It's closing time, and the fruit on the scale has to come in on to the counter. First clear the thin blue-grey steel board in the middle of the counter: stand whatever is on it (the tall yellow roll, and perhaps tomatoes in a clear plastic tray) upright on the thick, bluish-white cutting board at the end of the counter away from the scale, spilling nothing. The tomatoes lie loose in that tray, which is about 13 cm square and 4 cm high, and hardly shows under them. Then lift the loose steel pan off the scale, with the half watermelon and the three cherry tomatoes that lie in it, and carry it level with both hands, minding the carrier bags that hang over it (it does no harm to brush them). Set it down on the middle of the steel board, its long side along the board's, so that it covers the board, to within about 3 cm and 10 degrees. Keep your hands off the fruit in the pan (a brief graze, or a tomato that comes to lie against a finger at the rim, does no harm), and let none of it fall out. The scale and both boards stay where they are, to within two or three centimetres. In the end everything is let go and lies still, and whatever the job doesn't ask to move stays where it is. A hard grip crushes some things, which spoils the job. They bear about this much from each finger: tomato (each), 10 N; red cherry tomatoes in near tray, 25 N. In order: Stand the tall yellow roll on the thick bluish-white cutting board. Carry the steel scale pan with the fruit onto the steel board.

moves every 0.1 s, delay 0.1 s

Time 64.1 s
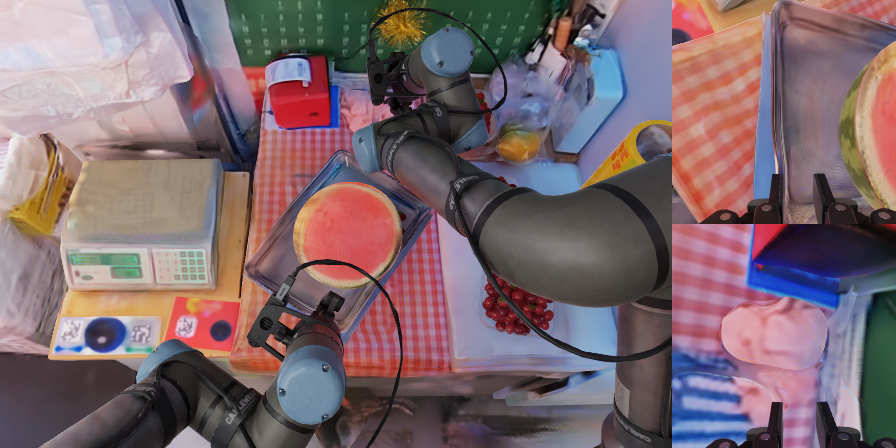C565 R529717426477586545486451586025 L493714303497587550551458575023

R499495492
R499496493
R499496494
R500497495
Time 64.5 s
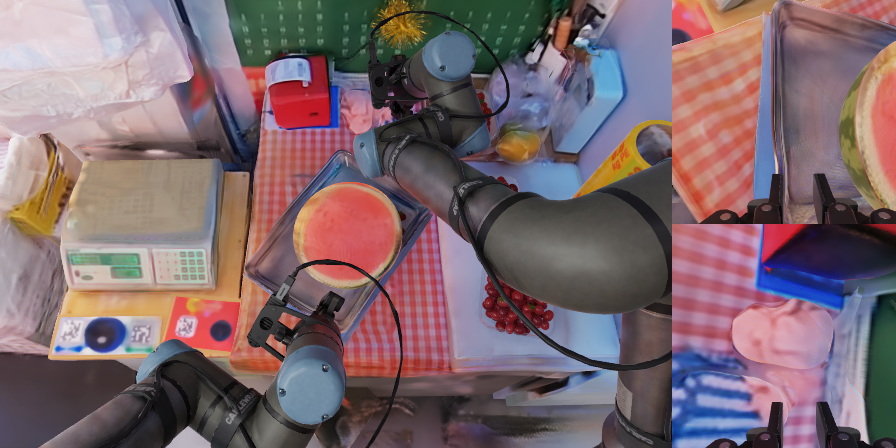C565 R529717423477586545486451586025 L493714303497587550551458575023

R500496495
R499496495
R499497495
R499497496
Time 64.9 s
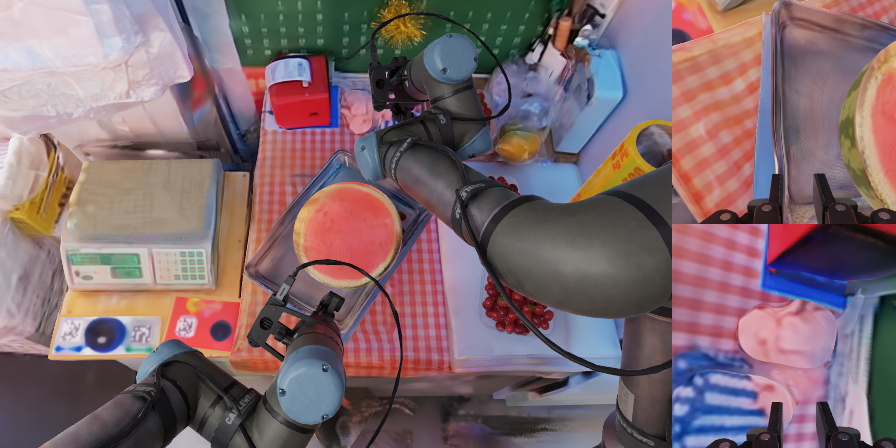C565 R530716421477586545486451586025 L493714303497587550551458575023

R500497497
R499497497
R499498496
R499497497
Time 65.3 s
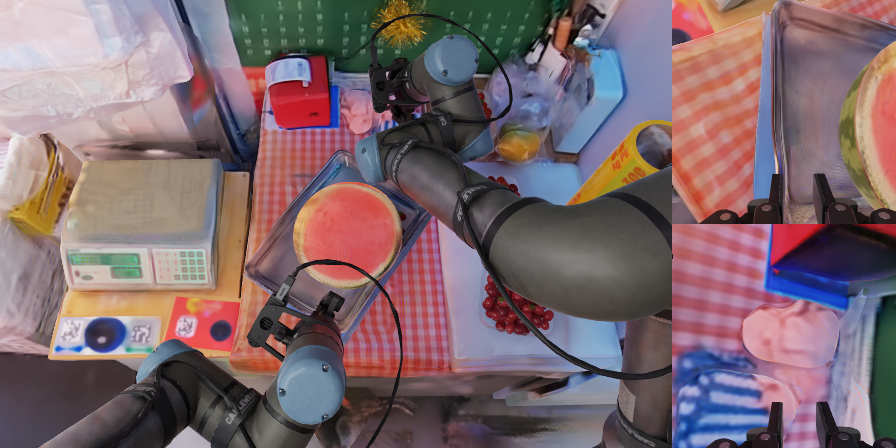C565 R530716420477586545486451586025 L493714303497587550551458575023

R499497497
R499497497
R499498496
R499497497
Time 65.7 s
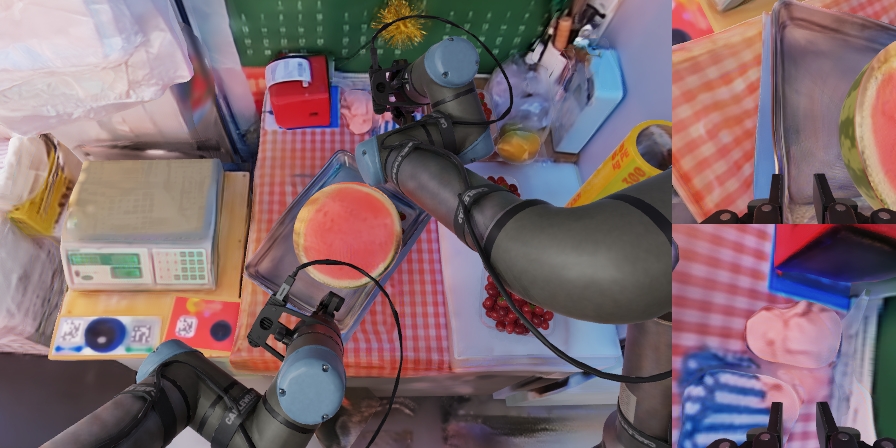C565 R530716419477586545486451586025 L493714303497587550551458575023

R500497497
R500497497
R499497497
R499498499
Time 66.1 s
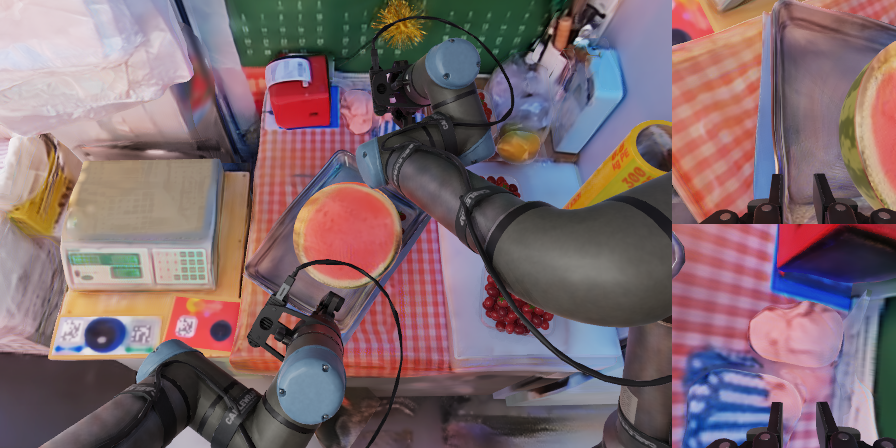C565 R530715418477586545486451586025 L493714303497587550551458575023

R499498500
hold
hold
hold
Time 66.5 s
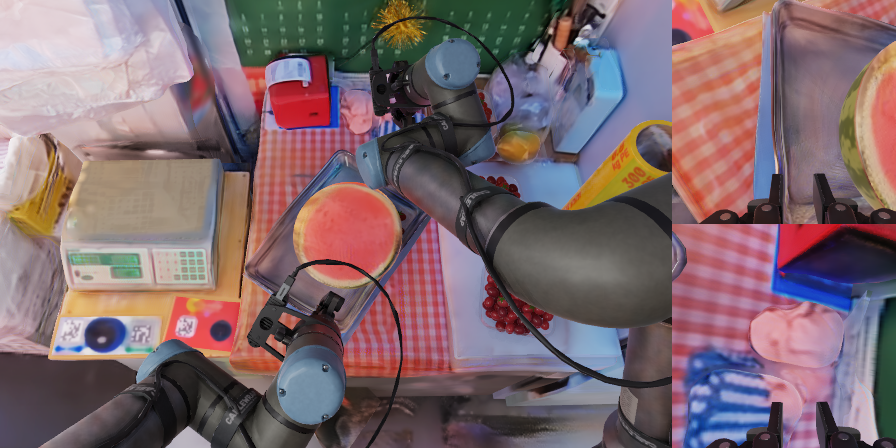C565 R530715418477586545486451586025 L493714303497587550551458575023

hold
hold
hold
hold
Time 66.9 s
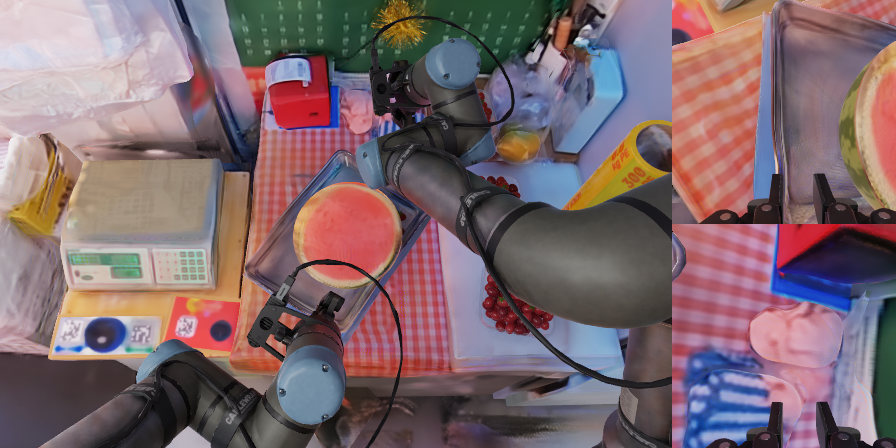C565 R530715418477586545486451586025 L493714303497587550551458575023

hold
hold
hold
hold
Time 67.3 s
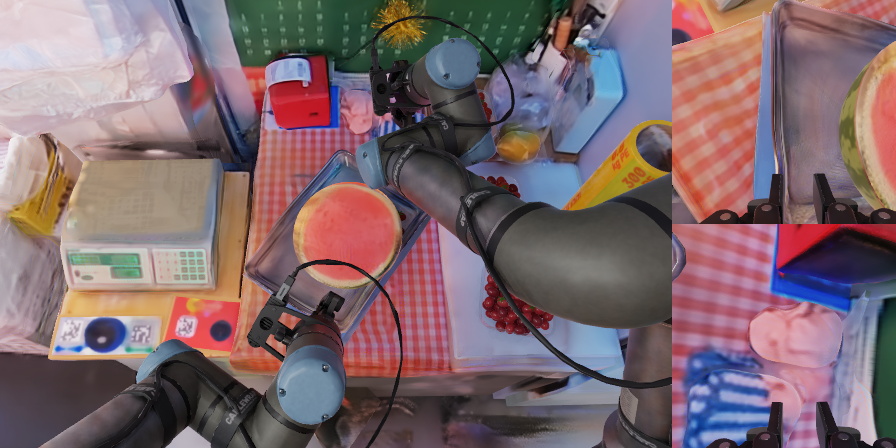C565 R530715418477586545486451586025 L493714303497587550551458575023

done
